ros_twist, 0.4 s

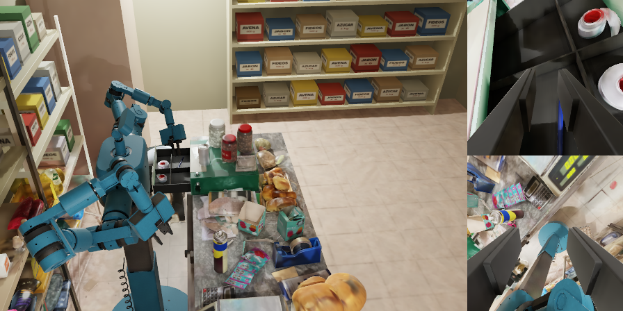R 199 -488 442, 26 10 -96, -71 -65 -26, 42. L 204 469 118, 16 -71 -68, -90 17 -39, 20. Camera 341 -1552 1530, 8 81 -58, 100 -9 0

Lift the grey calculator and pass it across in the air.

right_twist: {linear: {x: 0.117, y: 0.085, z: -0.201}, angular: {x: 1.28, y: 0.55, z: -0.79}}
right_gripper: {position: 0.042}
left_twist: {linear: {x: 0.000, y: 0.000, z: 0.000}, angular: {x: 0.00, y: 0.00, z: 0.00}}
left_gripper: {position: 0.019}
